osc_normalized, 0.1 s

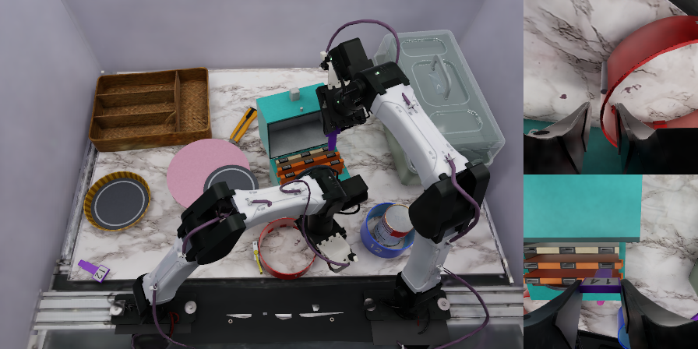R 386 -137 215, 43 17 -89, 29 -96 -4, 38. L 173 -86 44, -19 -8 -98, -48 87 2, 23. Camera -156 38 956, 48 0 -88, -1 -100 -1

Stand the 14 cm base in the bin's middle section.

[0.000, 0.000, 0.000, 0.000, 0.000, 0.000, 1.00, 0.000, 0.000, 0.000, 0.000, 0.000, 0.000, 0.41]
